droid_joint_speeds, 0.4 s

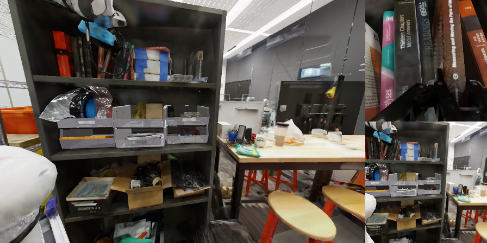R joints 23 -24 9 -105 32 132 -8, 383 -444 537, 69 -45 -56, 70 61 38, 22. Camera -356 -54 291, 53 -82 -20, -84 -54 0

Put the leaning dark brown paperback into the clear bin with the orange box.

[-0.02, -0.23, -0.05, -0.05, -0.05, -0.28, 0.09, 1.00]
